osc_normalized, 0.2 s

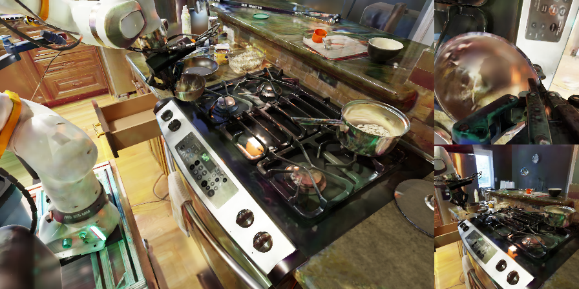R 341 185 369, 24 4 -97, -95 -17 -25, 4. Camera 128 -516 802, 35 65 -68, 88 -47 0

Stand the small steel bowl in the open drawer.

[-0.161, 0.287, -0.067, -0.002, -0.002, 0.202, 1.00]
